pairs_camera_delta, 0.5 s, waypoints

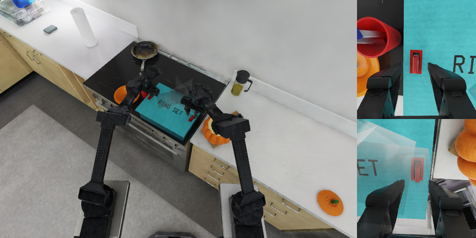R 76 -21 1107, -3 51 86, 85 46 -25, 35. L -176 -158 1188, 8 18 98, 86 49 -16, 37. Camera 1082, 1 -51 -86

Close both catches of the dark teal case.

R: position x=+2 y=-6 z=-1 rotation rx=+0.4 ry=+0.1 rz=+0.3 grip=+1 | L: position x=+0 y=-2 z=-2 rotation rx=+0.4 ry=+0.2 rz=+0.0 grip=-1
